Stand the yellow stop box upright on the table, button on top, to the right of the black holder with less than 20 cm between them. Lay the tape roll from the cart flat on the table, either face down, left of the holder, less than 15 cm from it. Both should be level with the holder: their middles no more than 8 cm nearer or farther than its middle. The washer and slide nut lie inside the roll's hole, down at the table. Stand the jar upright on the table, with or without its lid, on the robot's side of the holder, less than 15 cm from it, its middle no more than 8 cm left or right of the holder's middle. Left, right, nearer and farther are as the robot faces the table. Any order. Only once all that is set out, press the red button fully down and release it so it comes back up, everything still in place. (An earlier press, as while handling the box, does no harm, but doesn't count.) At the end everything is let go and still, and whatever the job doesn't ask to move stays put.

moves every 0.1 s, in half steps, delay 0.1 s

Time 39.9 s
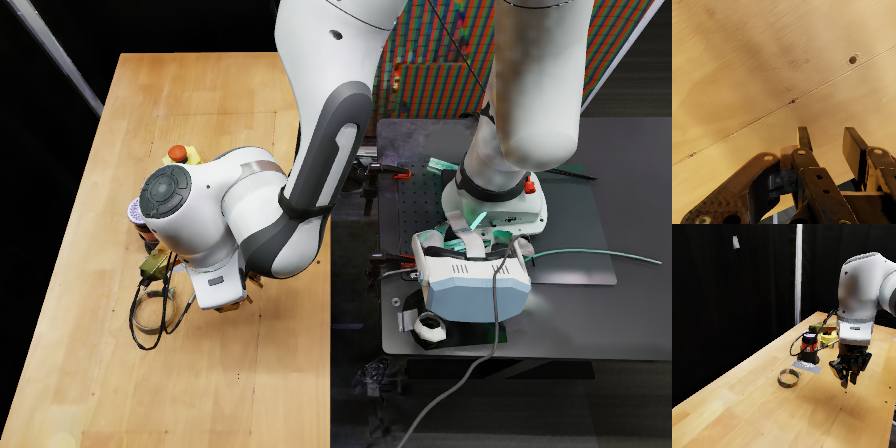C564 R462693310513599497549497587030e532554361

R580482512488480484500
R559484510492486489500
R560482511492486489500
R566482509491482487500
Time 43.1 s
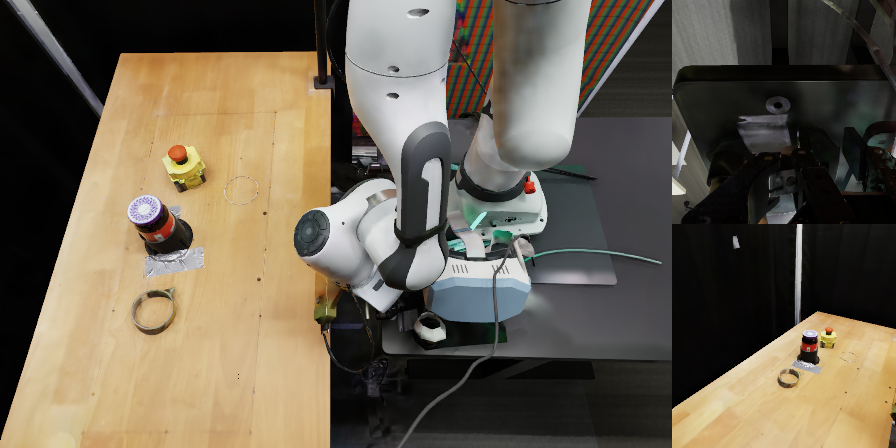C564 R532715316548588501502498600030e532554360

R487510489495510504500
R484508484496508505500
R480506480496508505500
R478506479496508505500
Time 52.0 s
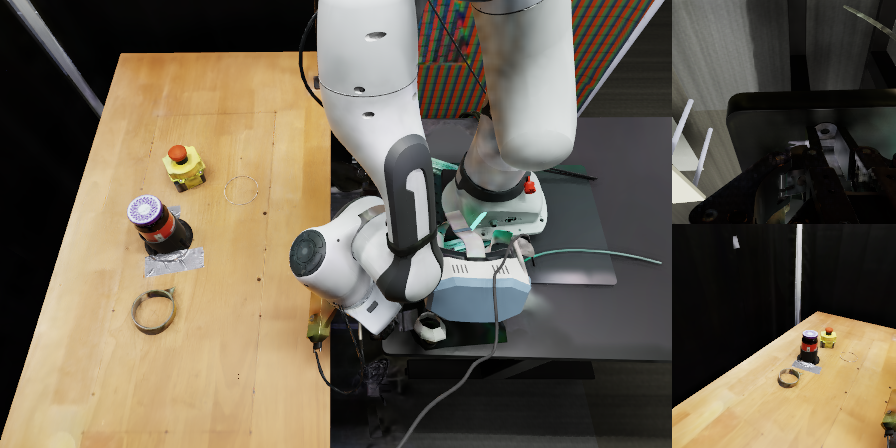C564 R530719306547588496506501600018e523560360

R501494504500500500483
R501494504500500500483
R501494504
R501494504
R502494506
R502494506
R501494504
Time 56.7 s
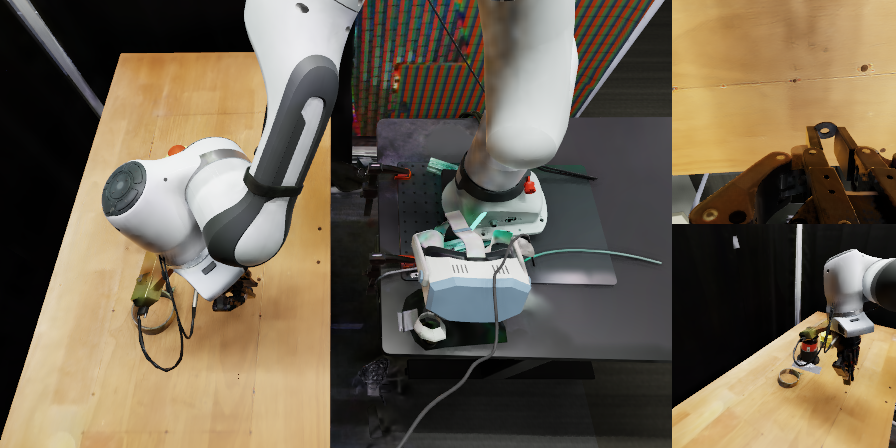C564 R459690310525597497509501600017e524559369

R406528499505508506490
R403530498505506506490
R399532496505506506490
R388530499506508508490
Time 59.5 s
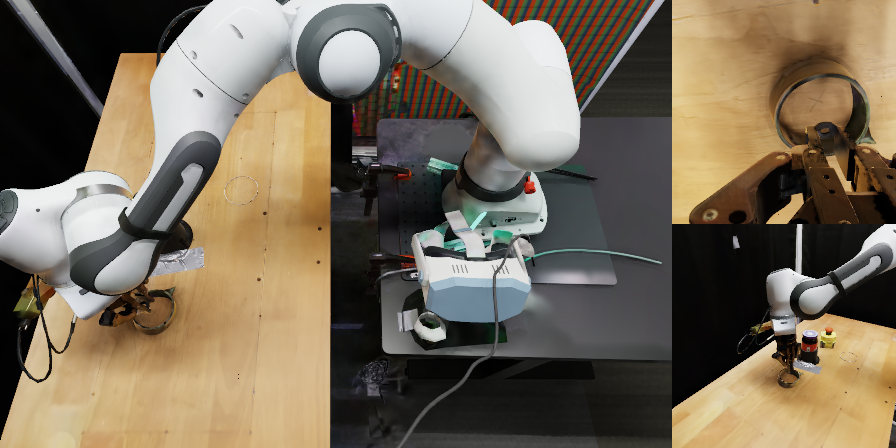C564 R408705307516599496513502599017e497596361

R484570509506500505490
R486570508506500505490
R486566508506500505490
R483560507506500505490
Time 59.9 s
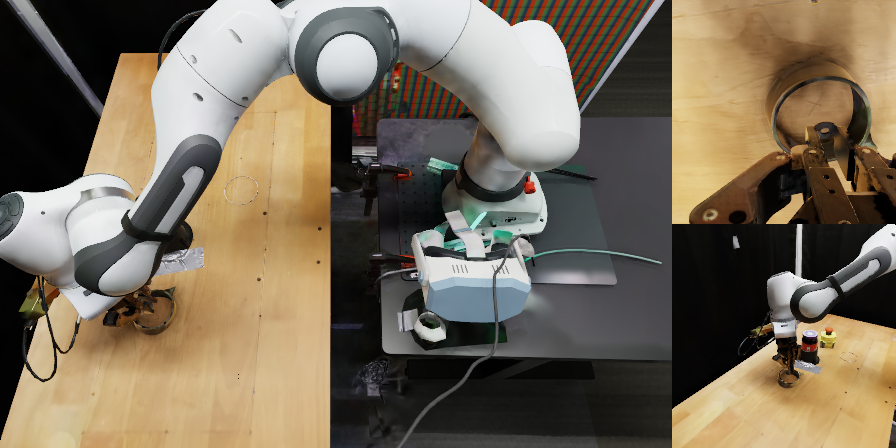C564 R408707307517598496513502599017e497597361

R483556507506500505490
R482552506506500508490
R482552506506500508490
R482552506507500507490
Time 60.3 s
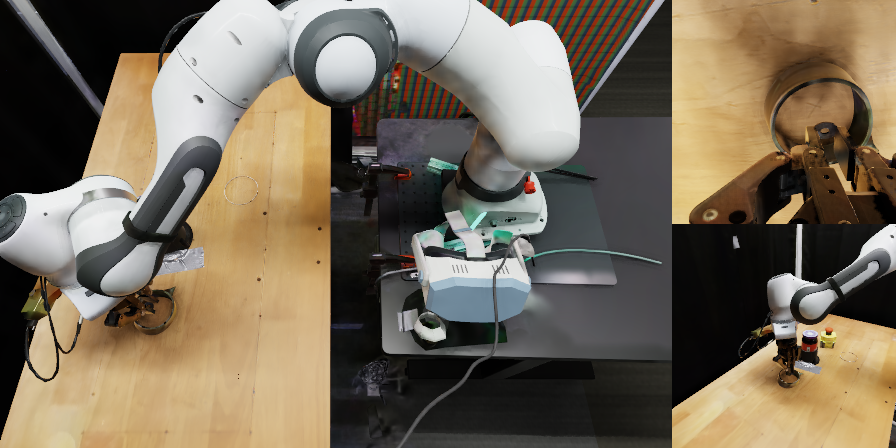C564 R408708307516599496513502599017e496598361

R488546504505500504490
R490532500
R490514497
R492500499
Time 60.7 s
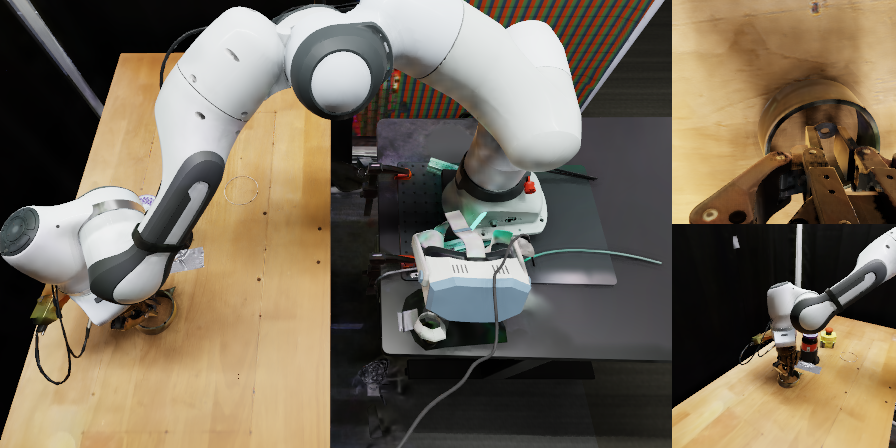C564 R407715308514599498512500599017e495601360

R496492501
R500492503
R504494502
R507496503
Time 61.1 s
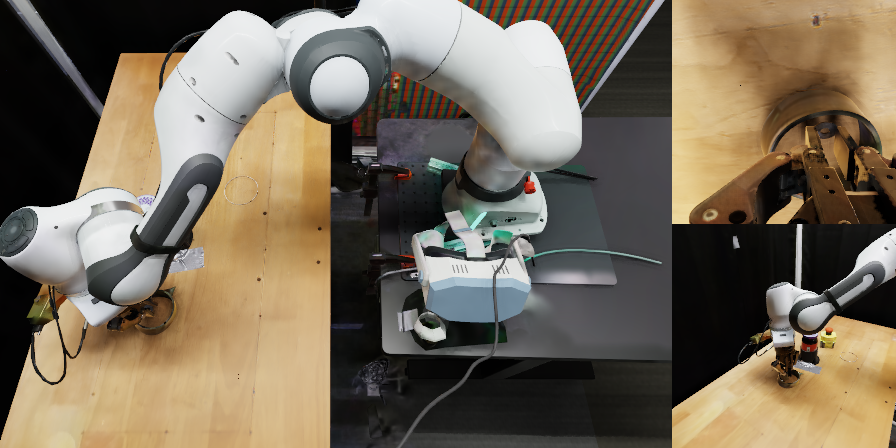C564 R405715308513599498513500599017e495602360

R508498501
R508498501
R508498501
R508498501
R508498501
R508498501
R508498501
R507496503
R504496502
R504494502
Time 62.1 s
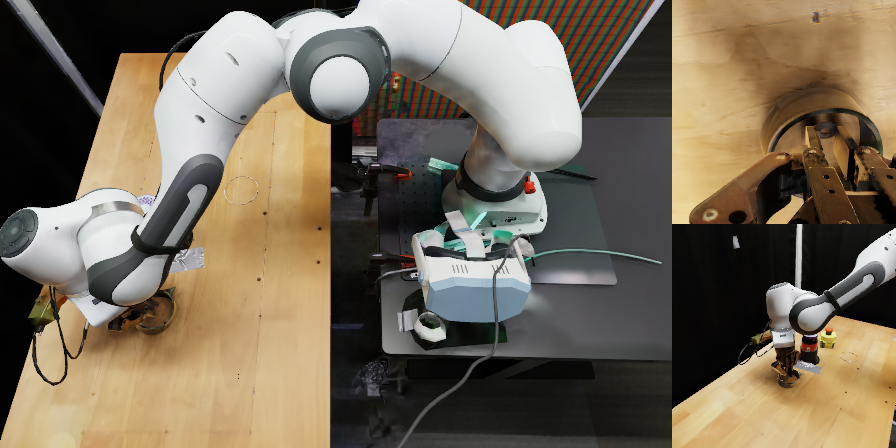C564 R406715308514599498513500599017e495602360

R503494500
R501496502
hold
hold
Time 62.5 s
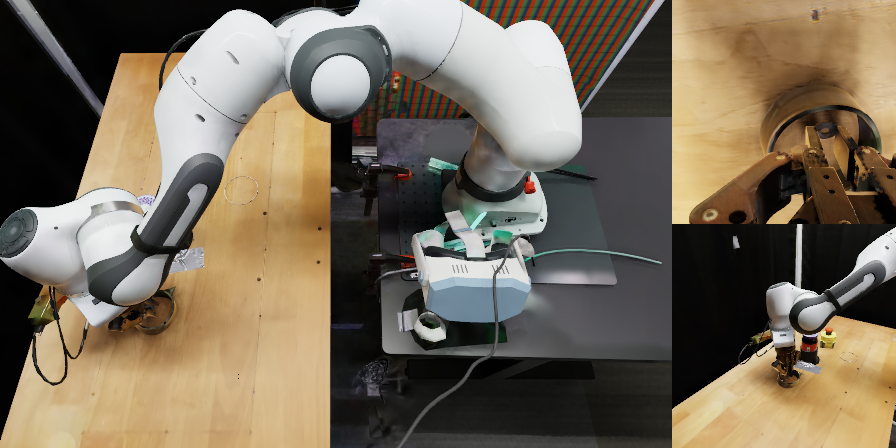C564 R406714308514599499513500599017e495602360

hold
hold
R501500502500502500514
R500500500500502500506
R500500500500500500506
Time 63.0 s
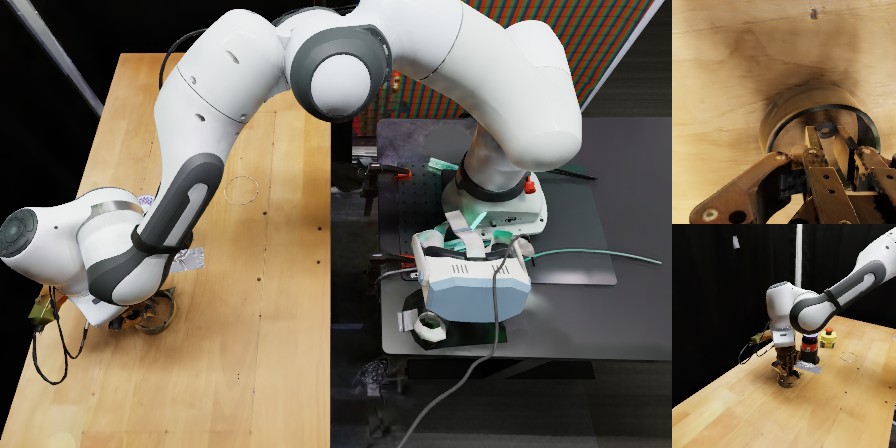C564 R406714308514599499513500599021e495601360

hold
R500470500
R500442500
R514404502499500498495
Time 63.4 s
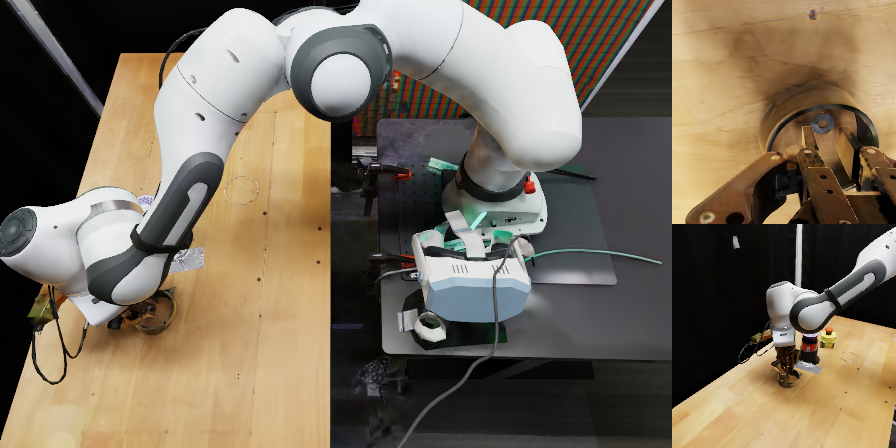C564 R406712308514599499513499599023e496599360

R528376502498500497495
R561398506497500492500
R587430511496500488500
R607464515497500482500
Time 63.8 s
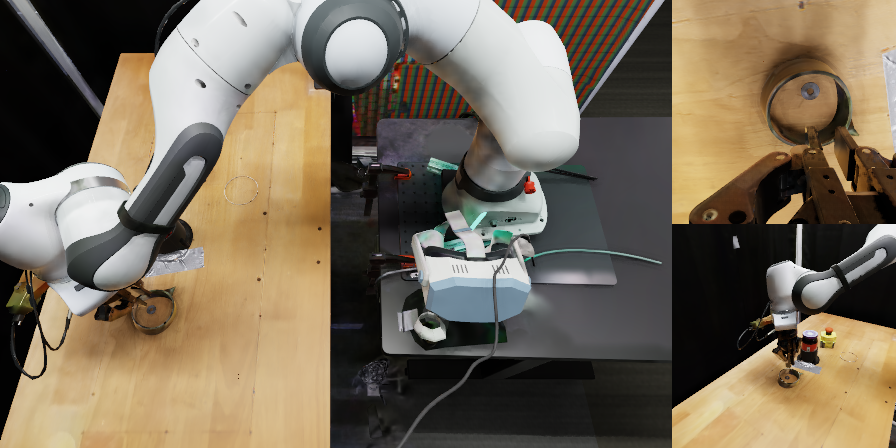C564 R410696309515599499512499599018e500590363

R585488512497500485500
R584496511495500486500
R587496509495500486500
R595494508494500485500
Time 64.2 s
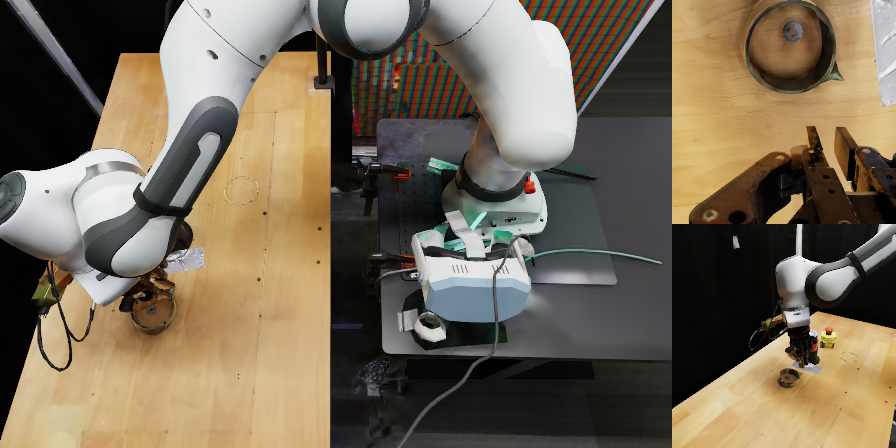C564 R423696312523597500512498599018e504582366

R572492505495500489500
R572488505495500489500
R578488506492500489500
R590488505492500486500
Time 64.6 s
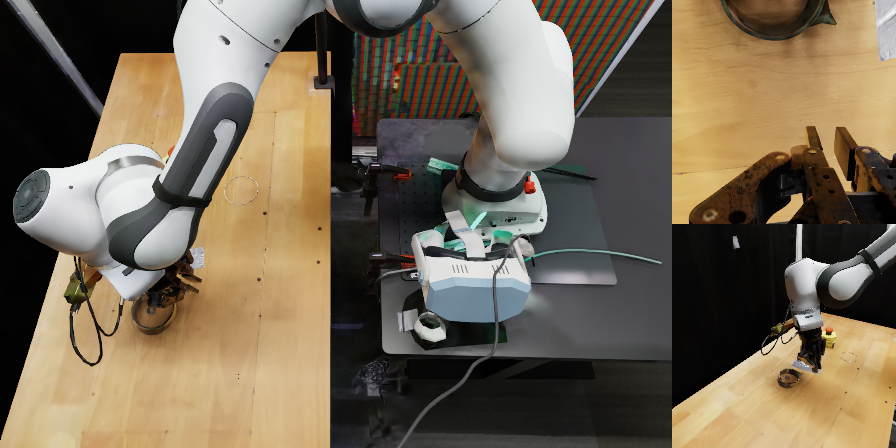C564 R435696314530595500512497599018e507577369

R568488503493498490500
R570486504493498490500
R574486503490496490500
R585486505491496487500
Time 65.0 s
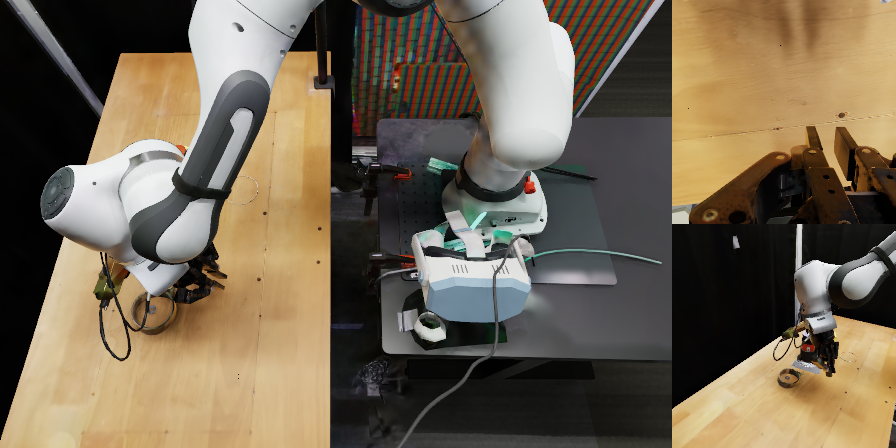C564 R448695316537593500512496599018e511572371

R564486503491496491500
R565486505491496491500
R570484504490496490500
R581484506489496488500
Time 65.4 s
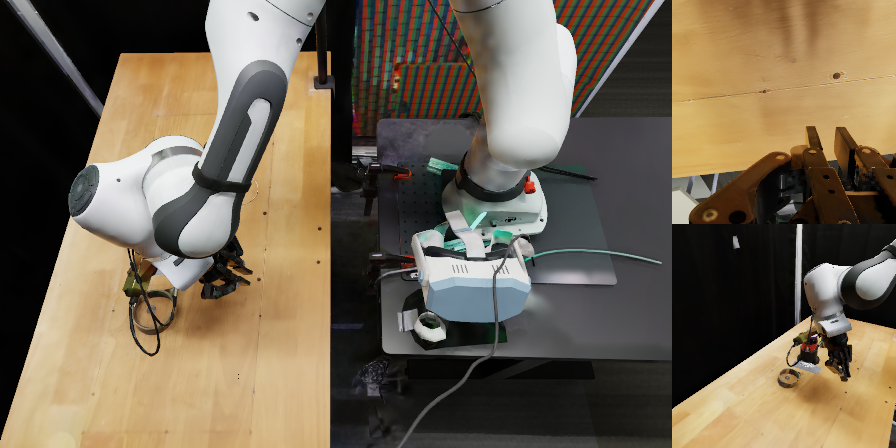C564 R460695318543590499511495599018e515568373

R561484503490496493500
R562484504491496491500
R567484504491498491500e533474518
R578482503489498488500e535472521
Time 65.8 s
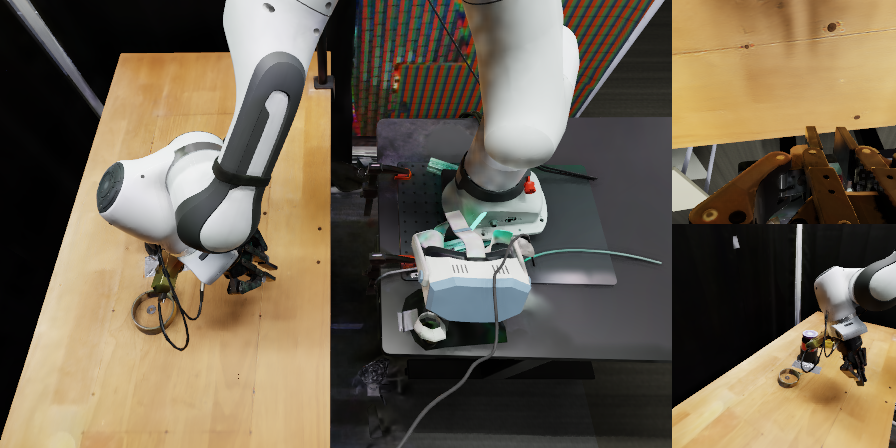C564 R471695320549587499510495599018e519564374

R558484502490498493500
R560484504490498490500
R566482502490496490500
R576480502489496488500
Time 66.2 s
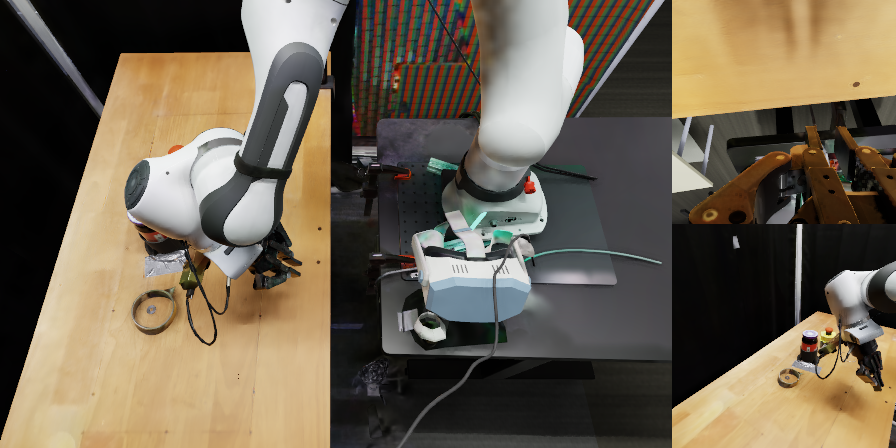C564 R482694322554584498510495599018e522561376

R556480499490496493500
R557480504490496493500e532478514
R562480504491496491500e533478515
R572480505490496490500
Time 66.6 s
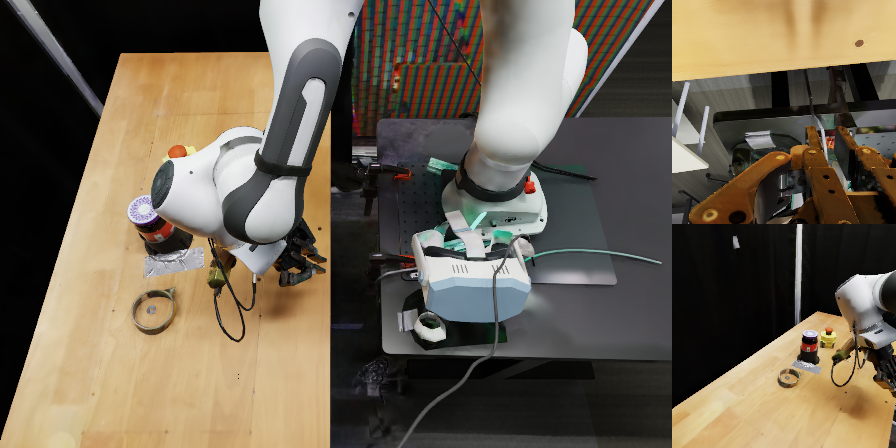C564 R494694324559580498509496600018e526559377

R553482501490498493500
R554484500490498493500
R557484501490498493500e529484509
R568486503490496490500e529484513
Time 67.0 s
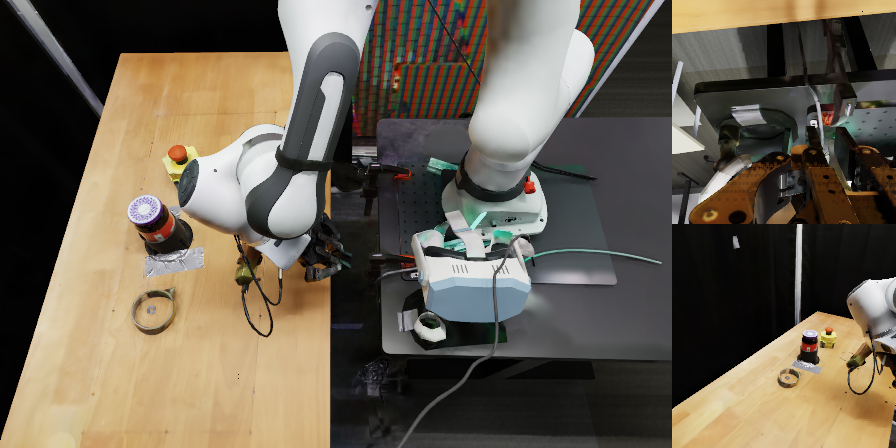C564 R507693326565576498508496600018e530556379

R549486499490496493500
R549496497490498493500
R551504493489498495500
R563510492489498495500e511498522
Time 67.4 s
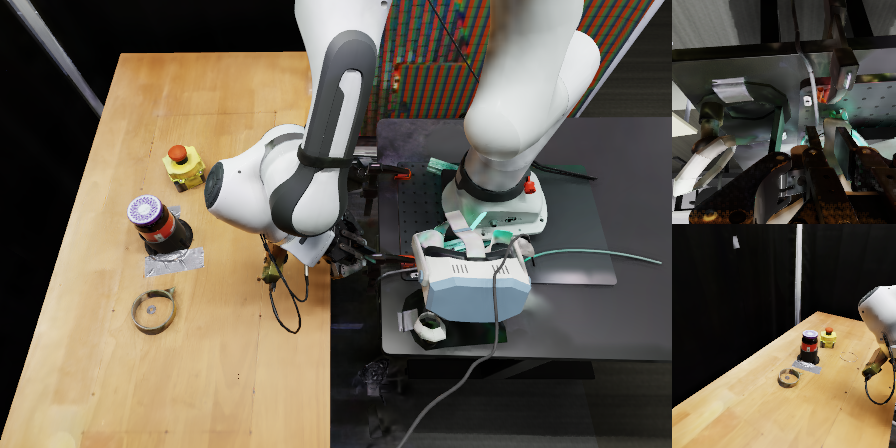C564 R519694328571571499507495600018e532555381

R541510488488498501500e507502527
R536524484489500505500
R533538481490502507500
R541550478490500507500
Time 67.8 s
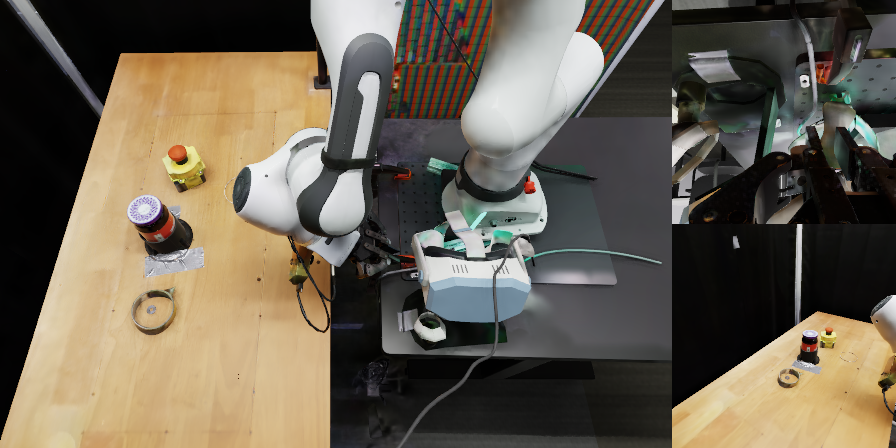C564 R530697330573569499506496600018e533555383

R527540476490500507500e471528538
R527548473490500507500e459538542
R522550469489502505500
R523552466488504504500
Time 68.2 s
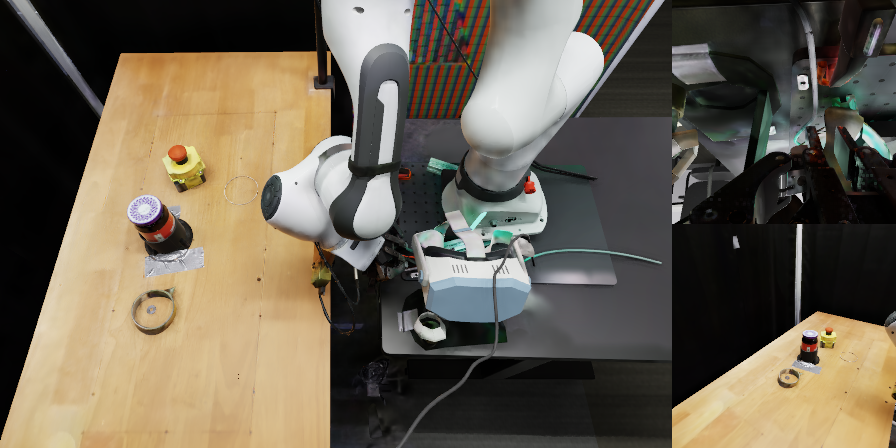C564 R538702331571570500504495600018e531556384

R511540465490504503500
R502540464490504503500
R493538466491502504500
R489538468491502504500
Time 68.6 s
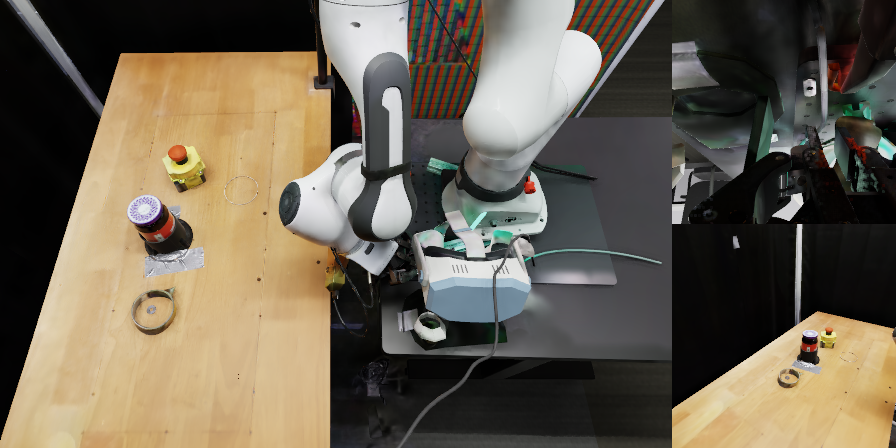C564 R544708330572569499505496600018e527560387

R491536470491502504500
R488532469491502504500
R487524475492502506500
R486518481492502506500
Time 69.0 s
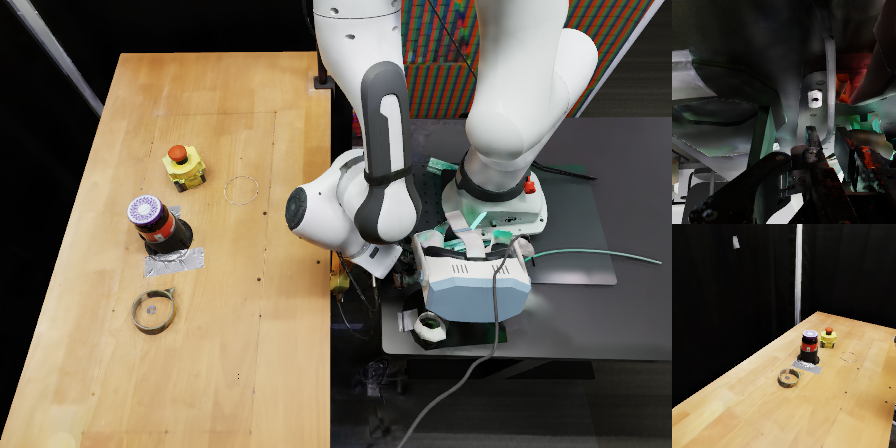C564 R546711330572569498506497600018e524562387

R486514488494502505500
R486512491494500505500
R480512490492500506500
R476512488492502506500
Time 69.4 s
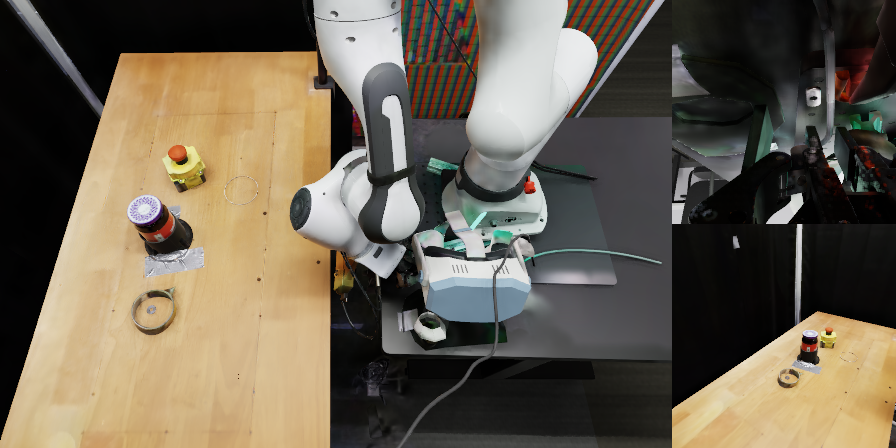C564 R549711330573569499505496600018e523563387

R474512484493502507500
R471512484493502507500
R471510484493502507500e492514516
R471510484493502507500
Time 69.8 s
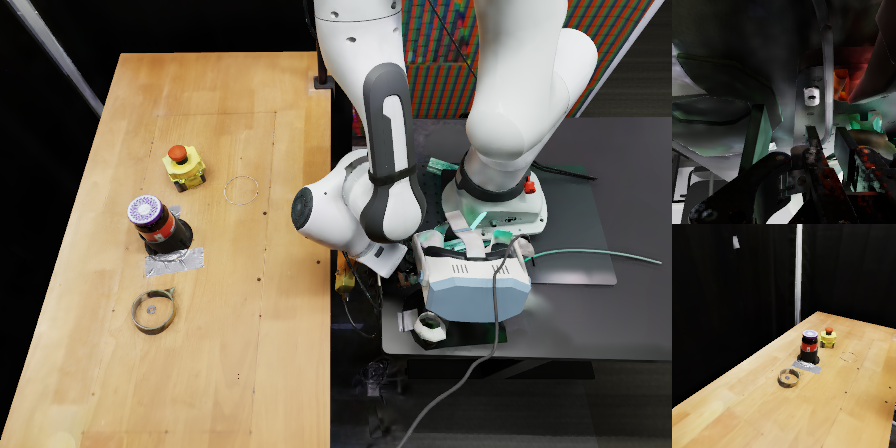C564 R548712330572569498505497600018e523563388

R477508485494502505500
R484504484494502502500
R489502485
R495500489
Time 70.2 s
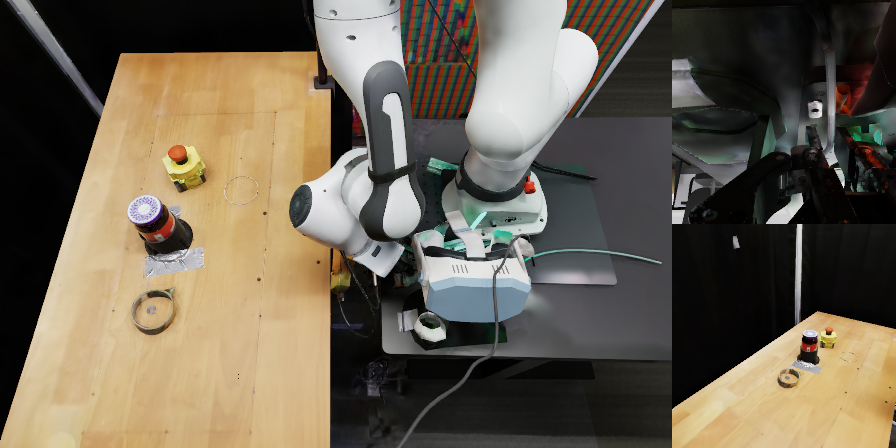C564 R546713329570571496506499600018e523564389

R498500494
hold
hold
hold
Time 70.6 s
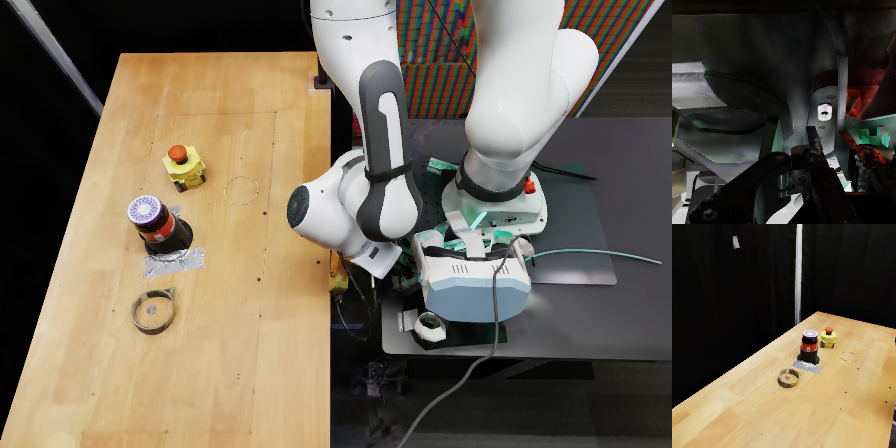C564 R545713328570571495507500600018e522565390

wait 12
R500502503
R500506500
R500508500
R500512497
R501510494
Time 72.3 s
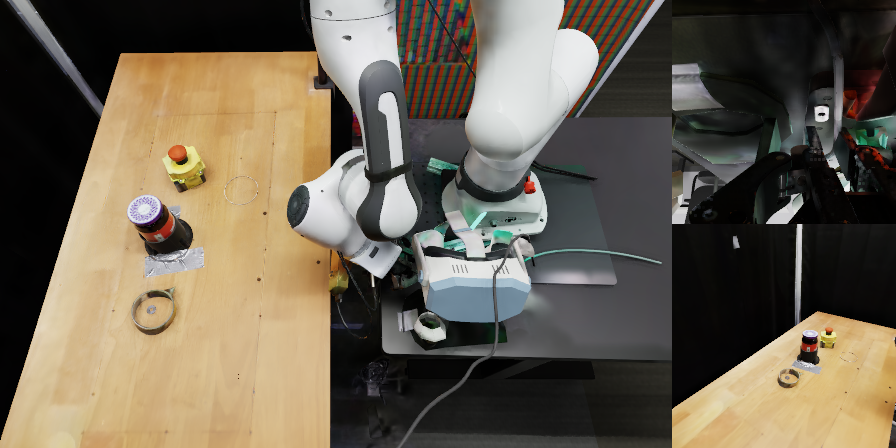C564 R545713329570571496506500600018e522565390

R500508490
R499508488
R496508488
R496510488
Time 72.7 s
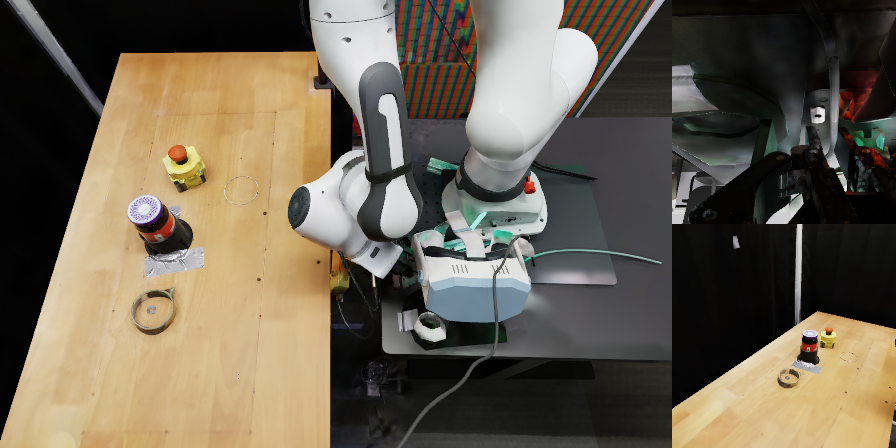C564 R546714330571571497506499600018e521565389

R496508488
R498508487
R499506488
R499506488
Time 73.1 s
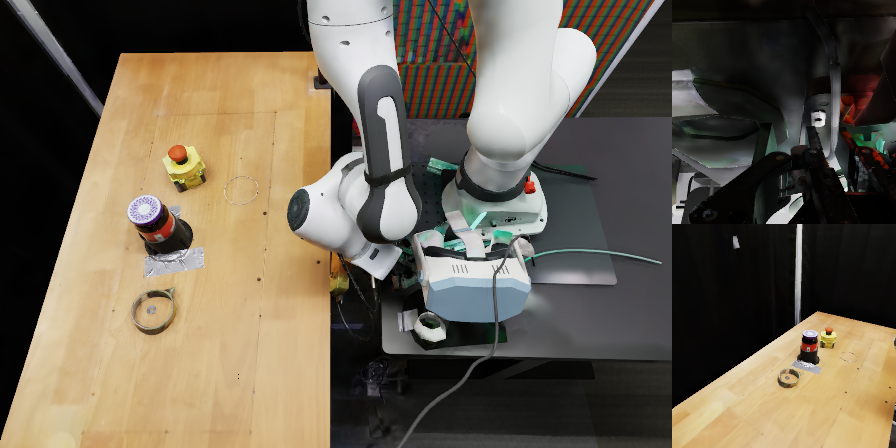C564 R545714329571571497505499600018e521566389

R499508488
R499508488
R500506490
R500506490
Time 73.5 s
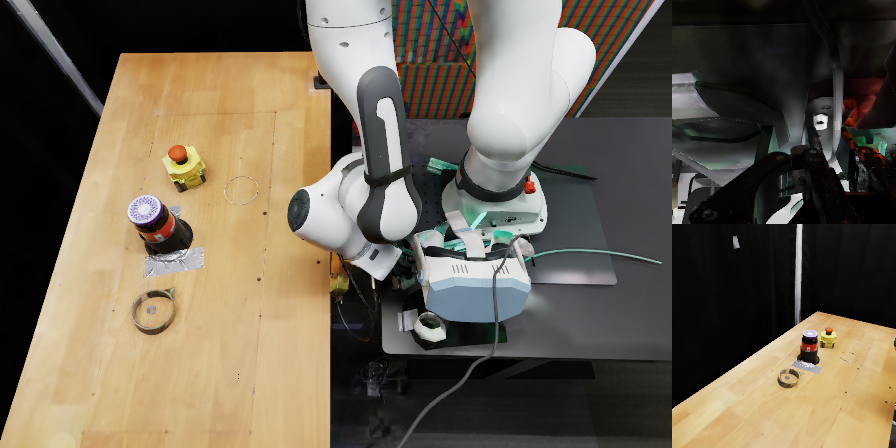C564 R545715329570571497506499600018e520566389

R499506491
R500504493
R499504496
hold
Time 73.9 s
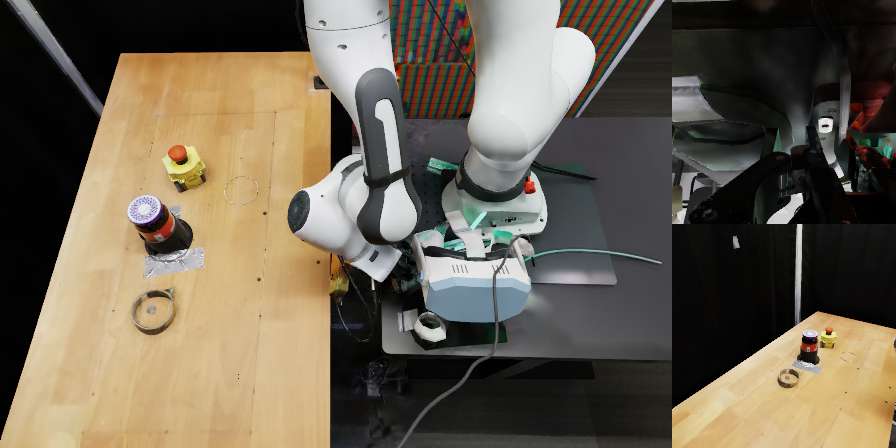C564 R545716328570571496506500600018e519567389

hold
R500500500
hold
R500498500
R500496500
R500494500
R500492500
R500490500
R498488501
R498488501
R498492501
R500498503
R501498502500500500482
R501498502500500500482
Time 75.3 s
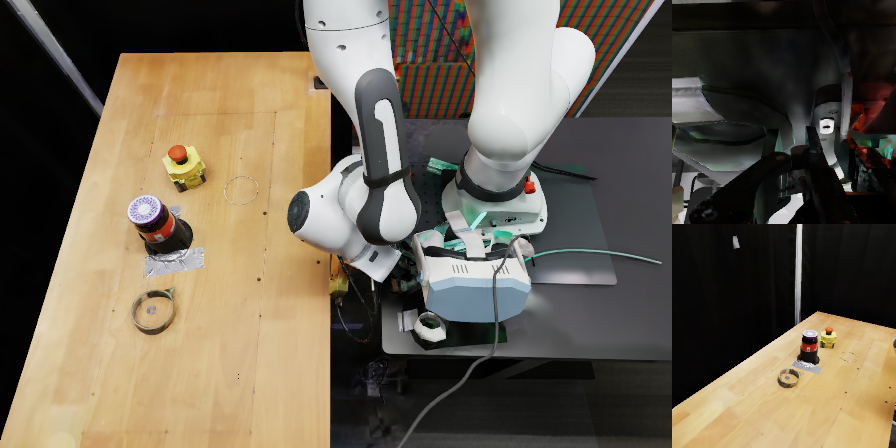C564 R545716328570571496506500600015e519567389

R501498502500500500485
R501498502500500500491
R501498502500500500491
R501498502500500500491
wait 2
R501494502
R501488502
R501486502
R501484502
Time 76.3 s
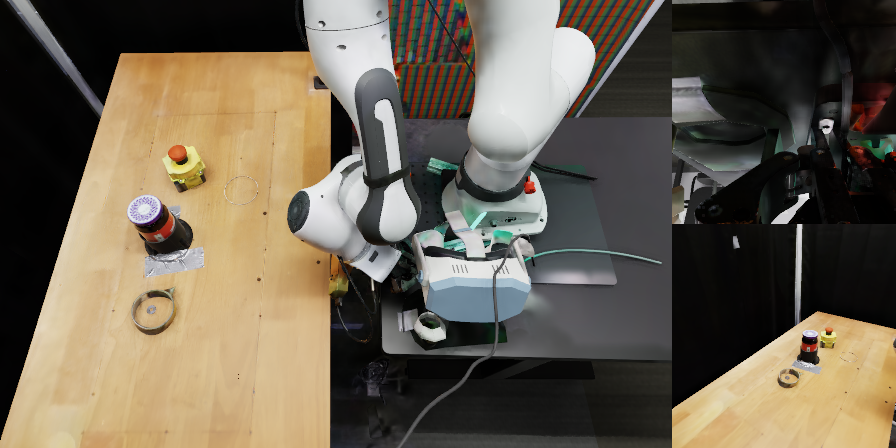C564 R545716328570571496506500600009e519567389

R502480503
R505478506
R484458509
R465438513
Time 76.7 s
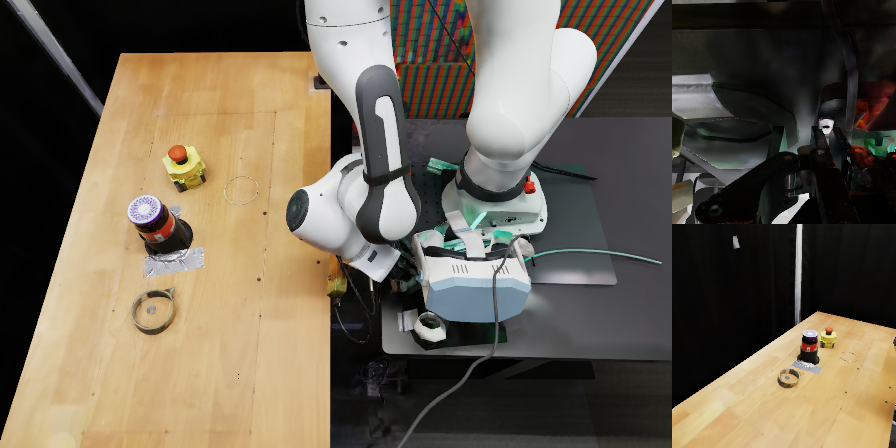C564 R544714327570571495506501600009e521566390

R427414515
R398398516
R391410512505506504491
R396428506507514507491e548460485
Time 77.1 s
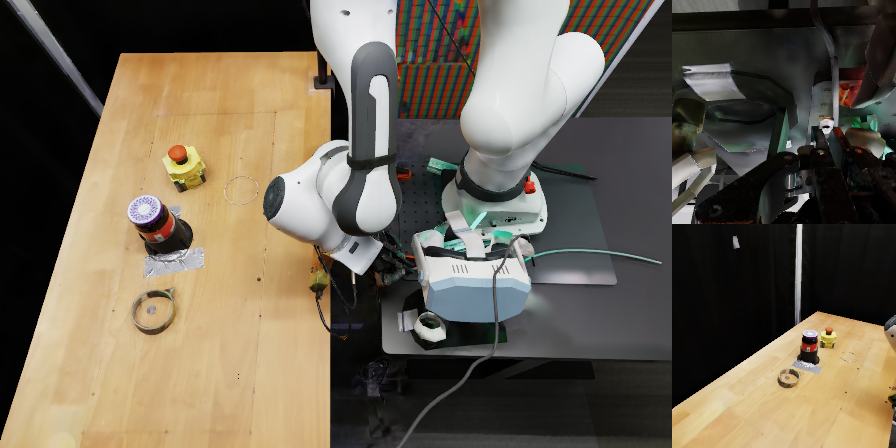C564 R531703327569572494509500600009e527562392

R418448502509516506491e536472484
R423462496512522506491
R421472490513530508491
R426476487513530508491
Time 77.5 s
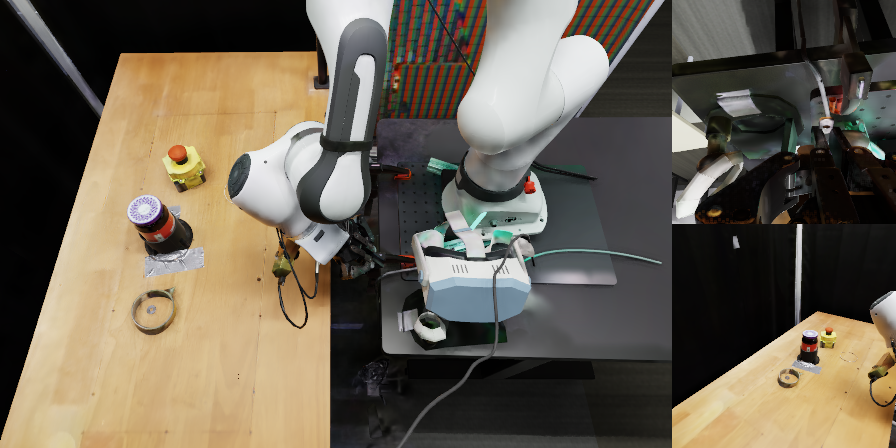C564 R519699327565576490518497598009e531559392

R421480486514532509491
R414484483515534511491
R419488484514532512491
R414490480514534512491
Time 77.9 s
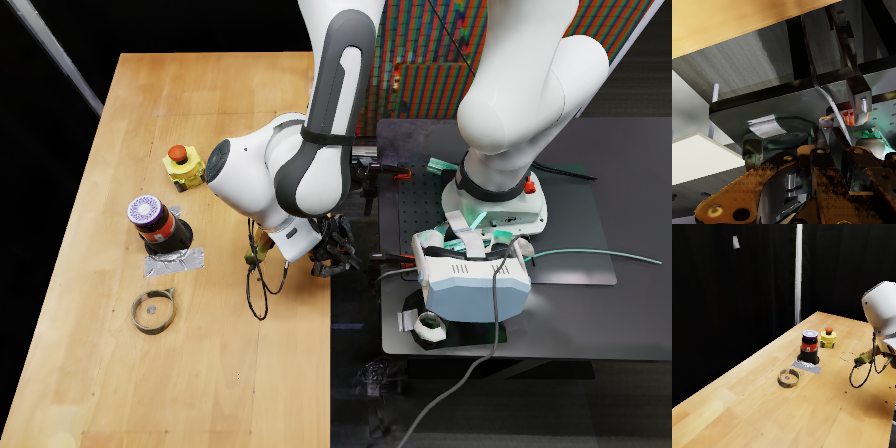C564 R507697325559580485534492594009e531558391

R410490478515536514491
R416490479514532512491
R413488479515534514491
R408488478515536514491
